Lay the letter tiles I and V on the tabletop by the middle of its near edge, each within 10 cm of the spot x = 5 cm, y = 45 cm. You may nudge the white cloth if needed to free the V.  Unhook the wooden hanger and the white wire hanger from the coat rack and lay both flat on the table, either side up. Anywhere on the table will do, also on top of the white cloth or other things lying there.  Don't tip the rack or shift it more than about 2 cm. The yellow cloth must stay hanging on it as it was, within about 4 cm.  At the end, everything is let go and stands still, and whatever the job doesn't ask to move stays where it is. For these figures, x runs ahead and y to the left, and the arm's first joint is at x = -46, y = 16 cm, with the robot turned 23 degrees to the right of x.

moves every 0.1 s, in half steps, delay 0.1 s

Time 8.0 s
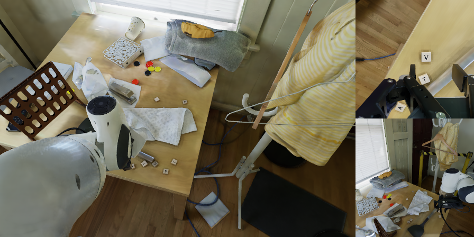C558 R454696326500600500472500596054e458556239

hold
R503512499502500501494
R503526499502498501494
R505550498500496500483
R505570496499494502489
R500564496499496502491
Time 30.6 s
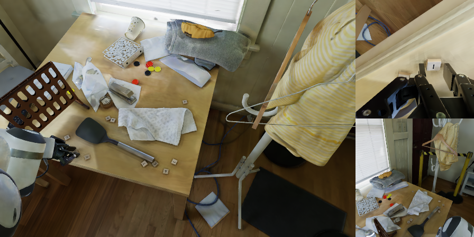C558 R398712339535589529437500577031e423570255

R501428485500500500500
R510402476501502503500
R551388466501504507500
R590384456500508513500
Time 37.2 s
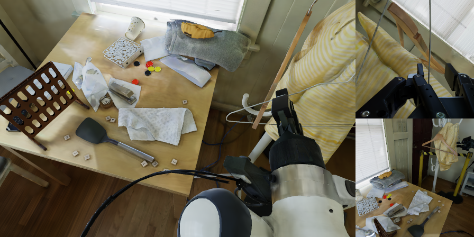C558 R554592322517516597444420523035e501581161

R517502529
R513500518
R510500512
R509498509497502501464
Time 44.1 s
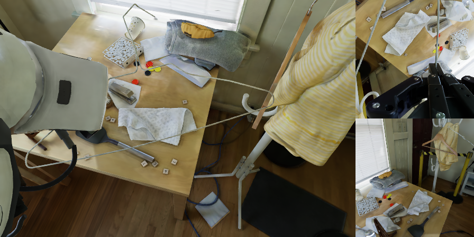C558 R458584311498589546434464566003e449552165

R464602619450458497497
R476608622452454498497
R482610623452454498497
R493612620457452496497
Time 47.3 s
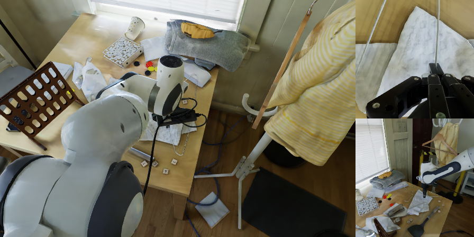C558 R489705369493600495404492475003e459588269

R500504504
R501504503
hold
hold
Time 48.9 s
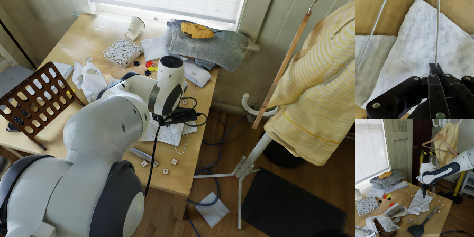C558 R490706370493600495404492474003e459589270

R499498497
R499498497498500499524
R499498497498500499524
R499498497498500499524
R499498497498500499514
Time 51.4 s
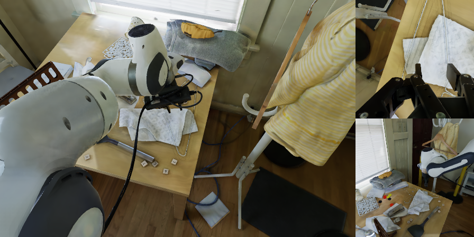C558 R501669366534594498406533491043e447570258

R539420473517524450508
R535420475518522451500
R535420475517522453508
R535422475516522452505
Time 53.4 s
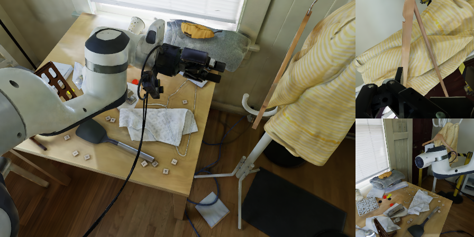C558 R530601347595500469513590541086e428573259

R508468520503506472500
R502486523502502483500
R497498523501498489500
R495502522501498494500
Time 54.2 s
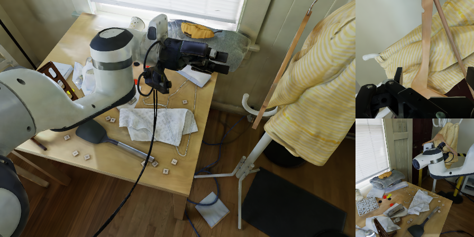C558 R531597349593490465525587542087e427579264

R501506507
R501504503
hold
hold
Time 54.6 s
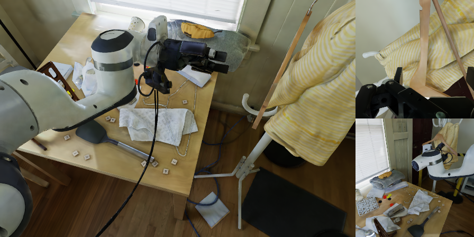C558 R531597350593488465527587542087e427580265

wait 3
R515500492499500502491
R531498484499500502491
R560492470499498502476
R585488461499498502483
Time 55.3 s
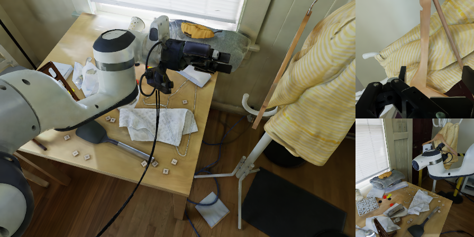C558 R534597349593488464527587542076e428580265

R599486452499496502472
R601486448501496503483
R589490453501496503486
R576496460500496504492
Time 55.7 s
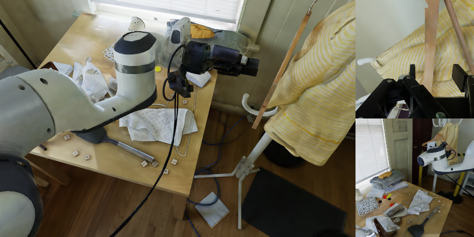C558 R549594343592487464528586542048e433577264

R558498471498496504500
R546500476498494504500
R531500484
R521502486
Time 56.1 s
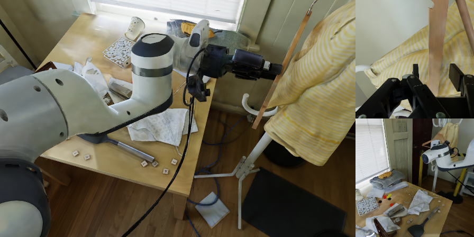C558 R557593339592488464528586542047e437575263

R512502490
R506502492
R505502494499496502460
R504502493499496502460
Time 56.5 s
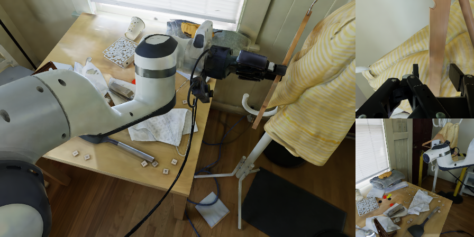C558 R558593339593488464527587542039e437575262

R504502493499496502460
R504502493499498502466
R500500496499498502476
R497500496500498500482
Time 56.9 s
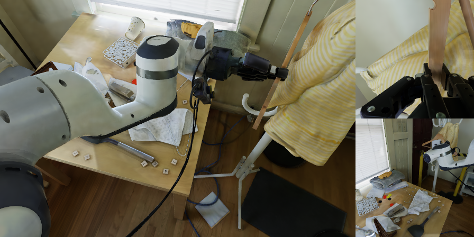C558 R559593338593489465526587542018e437574262

R495500497500500500482
R496500500500500500482
hold
hold
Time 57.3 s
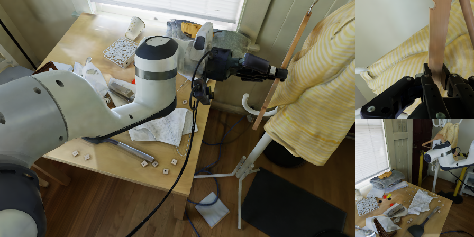C558 R558593338593489466525587542018e437573261

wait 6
R500494500
R500490500
R498480499
R496470498
R492462489
R489456483
R483454471
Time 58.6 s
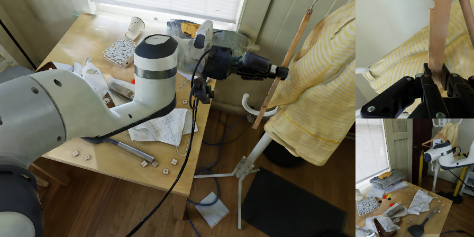C558 R558590337594489466526586544018e436571259

R480458460
R475462449
R473466443
R457470449
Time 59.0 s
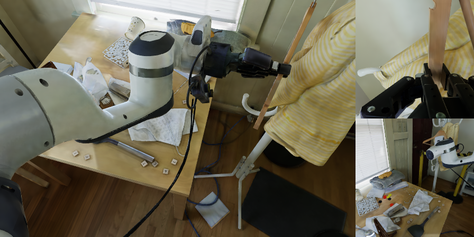C558 R556586333593489466526586543018e435567255

R443474457
R422476472
R410478483
R419480488
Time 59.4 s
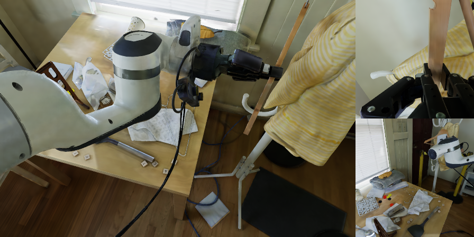C558 R546583330594490466525587542018e432562249

R431480490
R459482488
R482484486
R496486487
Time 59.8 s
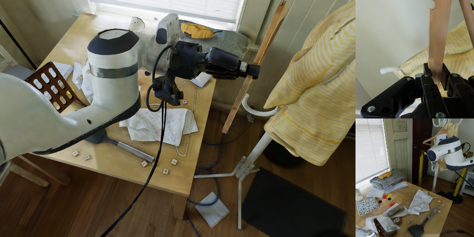C558 R538583330594490467525587542018e430560246

R500486487
R499484488
R498484490
R496486494
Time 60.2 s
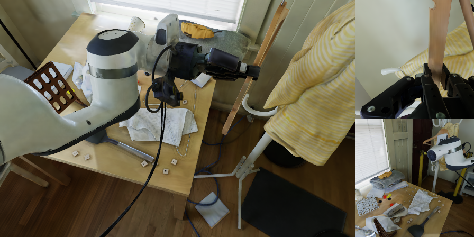C558 R538581329593489466526587542018e430560245

R497492496
R498496499
R497500501
hold
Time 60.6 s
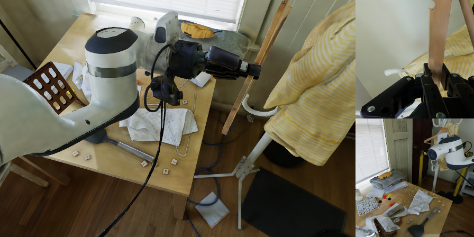C558 R538580328593489466526587543018e431559245

hold
hold
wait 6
R485518512499498506490
R468536524500494513490
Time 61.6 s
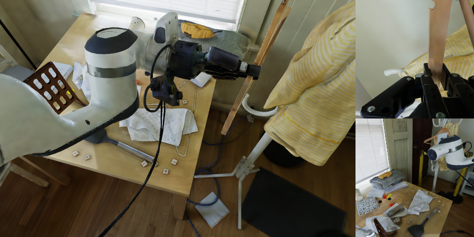C558 R538581328593489466525587542018e430559245

R436572541502488530490
R412602554505484543490
R397620564504482554490
R393624569504480558490
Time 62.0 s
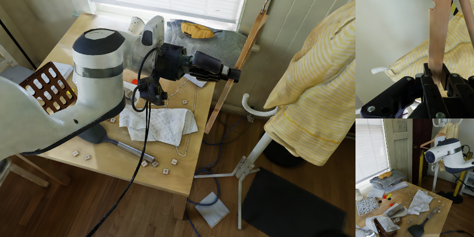C558 R526593335596503472510589545018e430559244

R402624569503478560490
R413624570503478560490
R428624566505478561490
R439626566505478561490
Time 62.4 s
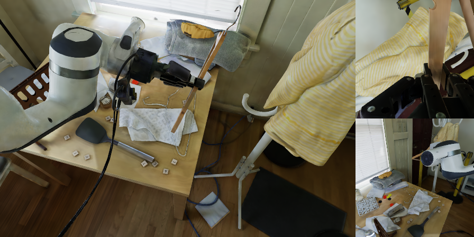C558 R511612344594530482481587546018e429559244

R451628565504478563490
R459630562504476563490
R465632560504476563490
R467632560505476561490
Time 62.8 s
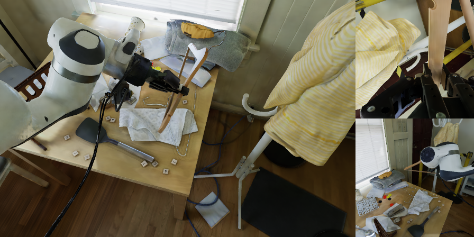C558 R504631353582556493452576544018e432559245

R466636557505476561490
R466638557505476561490
R468642558505476561490
R470644559506478559490
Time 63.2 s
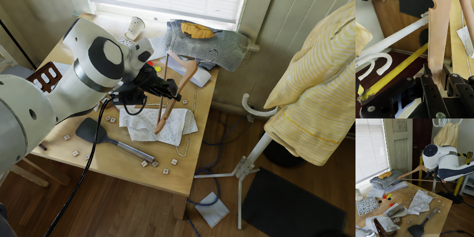C558 R498649361562579503427556538018e438561248

R471644561506478559490
R473646562507478557490
R473644565507478557490
R478642570508478556490
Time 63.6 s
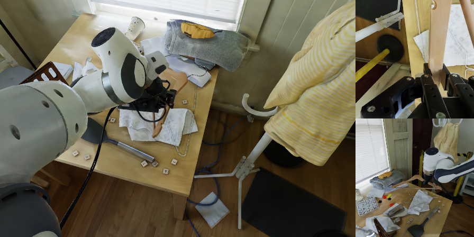C558 R491672368531595510408527528017e446566254

R485638569508480549490
R491636565508484542490
R500632552508490529490
R507630539507496517490
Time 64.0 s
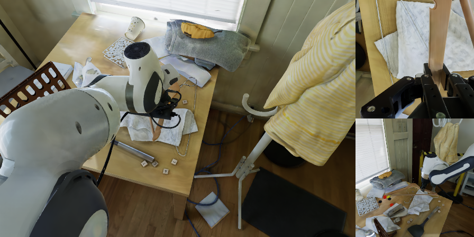C558 R487687373511599512403509521017e452573260

R511612531507500508490
R512594524506500505490
R513570522505502503490
R517550520505502503490
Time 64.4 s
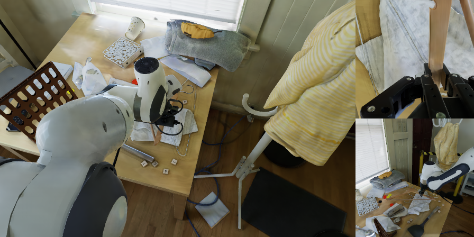C558 R486700374509599513402506519017e455580265

R520534517505502503490
R520526514505502503490
R520524513505502503490
R519524512505502503490
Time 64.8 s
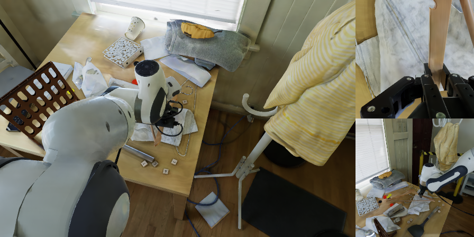C558 R486702375509599513402506519017e455581266

R519524512505502503490
R520524510505502503490
R518522509
R515518506
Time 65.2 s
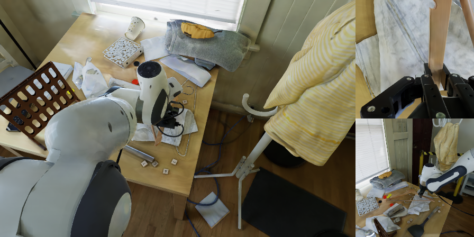C558 R488704376507599515402504520017e456583267

R509508505
hold
R499494502
R498494499
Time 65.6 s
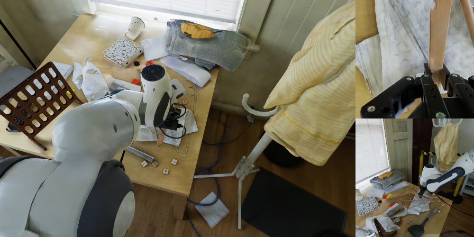C558 R489705377507598516402504520017e456584268

R497496496
R498498495
R498498495
R498498495
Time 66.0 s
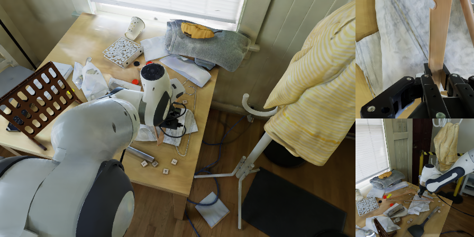C558 R489705377508598516402504520017e456584268

R498500495
R499500493
R499500493
R499500493
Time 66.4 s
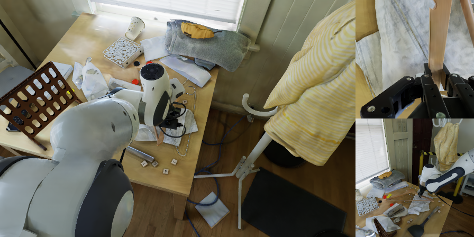C558 R489705377508598516402505520017e456584268

R498500495
R498500495
R498498495
R498498495
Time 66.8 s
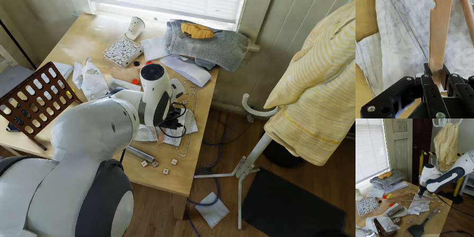C558 R489705377508598516402505520017e456584268

R497498496497502501526
R499496497499502502526
R499496497499502502526
R499496497498502499518
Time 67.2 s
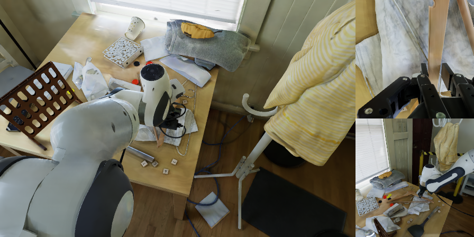C558 R489705377508598516402504520039e456584268

R500500496498500499508
R500502496
R499502497
hold
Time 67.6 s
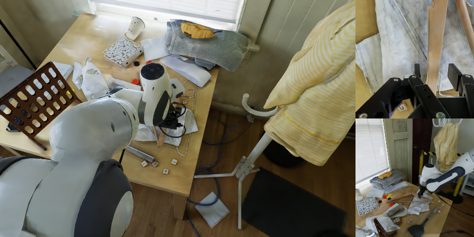C558 R489704377507599515402504520044e456584268

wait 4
R501482498
R502462496
R497426487
R495398479
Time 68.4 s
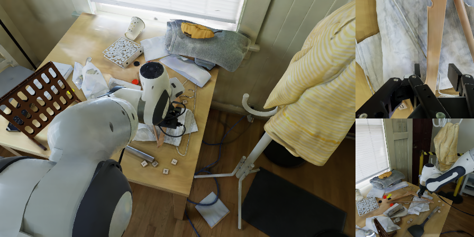C558 R489701377508599515402505520044e455581266

R488378458500500500513
R483372437499500502513
R478372417499500502523
R475374404500500500514
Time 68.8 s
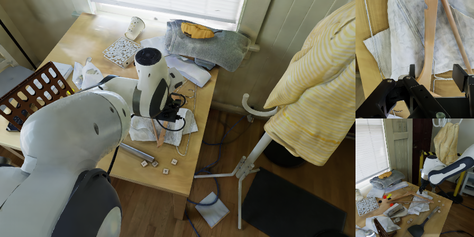C558 R487683372507599515402504520057e454570257

R474376397500500500524
R472378396500500500516
R477396409500500500518
R480414425500500500512
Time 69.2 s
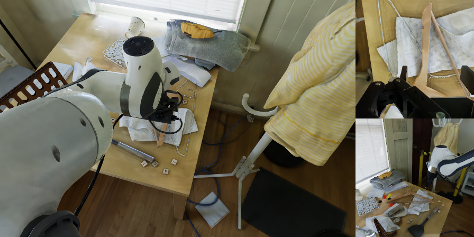C558 R484665358507599515402504521083e452558243

R488448453501500498505
R494476477
R498494495
R500502504
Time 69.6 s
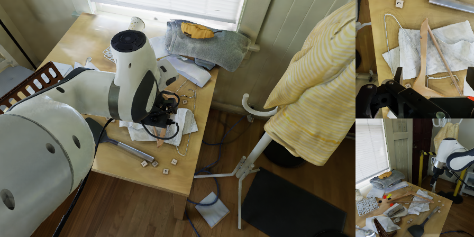C558 R482658351507599514402504521087e451552234

R502502510
R503498513
R503498513
R503498513
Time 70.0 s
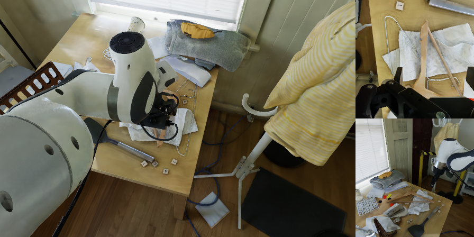C558 R482658351508599514402505521087e450552234

R503498513
R503498511
R503500511
R503500508
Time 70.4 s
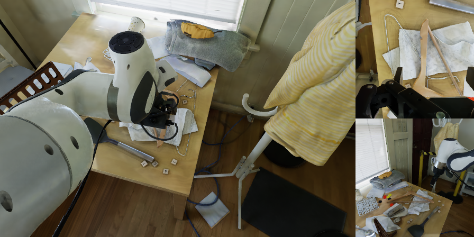C558 R482658352508599515402505521087e450552234

R502502505
R502502505
R501504503
hold
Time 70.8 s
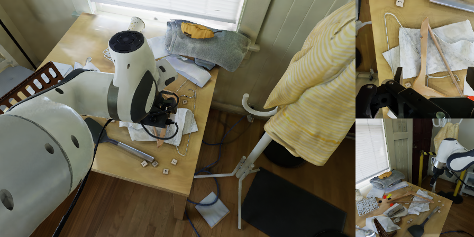C558 R482658352508599515402505521087e450552234

hold
hold
hold
hold
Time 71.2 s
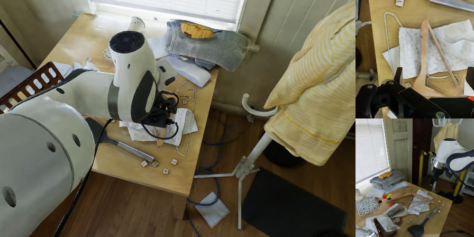C558 R482658353508599515402505520087e451552235

hold
hold
hold
hold
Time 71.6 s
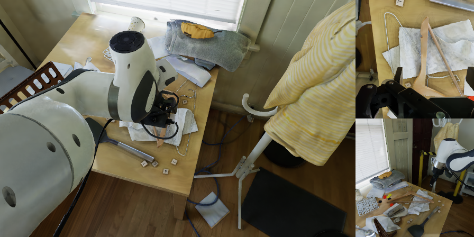C558 R482658353508599515402505521087e451552235

hold
hold
hold
hold
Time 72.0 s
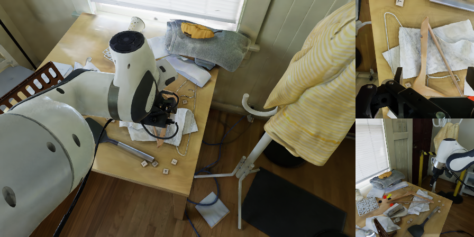C558 R482658353508599515402505521087e451552235

hold
hold
hold
hold
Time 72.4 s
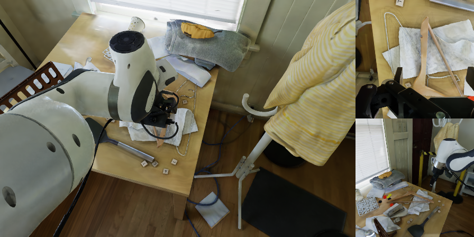C558 R482658353508599515402505521087e451552235

done
